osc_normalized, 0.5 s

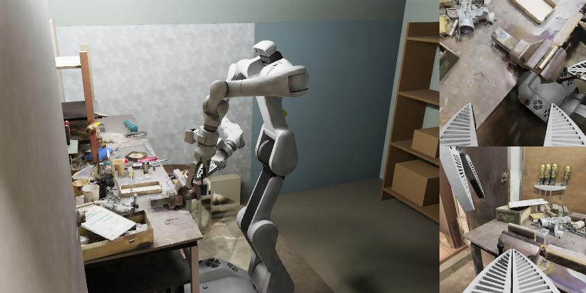R 238 127 106, 79 53 -31, 56 -83 1, 0. L 296 277 170, 17 -20 -97, -77 -64 -1, 119. Base. Camera 738 1708 863, -33 -88 -34, -93 35 0

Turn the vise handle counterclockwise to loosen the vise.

[0.026, 0.385, -0.083, -0.007, -0.004, -0.005, 1.00, 0.000, 0.000, 0.000, 0.000, 0.000, 0.000, -0.99, 0.000, 0.000, 0.000]
